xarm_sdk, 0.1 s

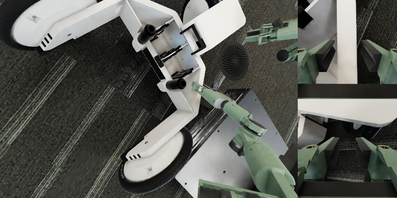R 382 -416 352, 34 31 -89, 17 -95 -27, 28. L 342 -117 253, 26 -33 -91, -79 -61 0, 45. Camera 624 264 873, -24 -22 -94, -62 -71 33
right.set_servo_cartesian([382.0, -416.3, 352.2, -163.2, -22.3, 3.6])
right.set_gripper_position(314)
left.set_servo_cartesian([342.4, -117.1, 252.6, -179.9, -24.8, -52.6])
left.set_gripper_position(504)

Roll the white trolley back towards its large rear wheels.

right.set_servo_cartesian([386.4, -412.9, 359.5, -161.8, -23.4, 3.6])
right.set_gripper_position(334)
left.set_servo_cartesian([343.4, -116.9, 249.0, -179.9, -24.8, -52.1])
left.set_gripper_position(443)
